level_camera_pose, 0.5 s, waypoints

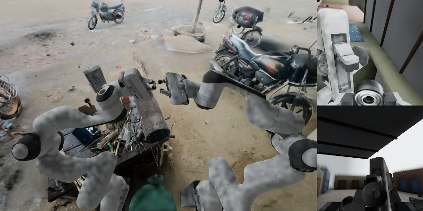R 13 442 469, -95 -29 -13, -13 0 99, 52. L -30 432 469, 93 -32 -16, -33 -94 -4, 28. Camera 1072, 0 78 62, 100 0 0
R503610367405471487487500599052 L492608367593468484467406496028

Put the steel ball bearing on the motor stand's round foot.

R496607368405472488488500599052 L492608367593468484467406496023
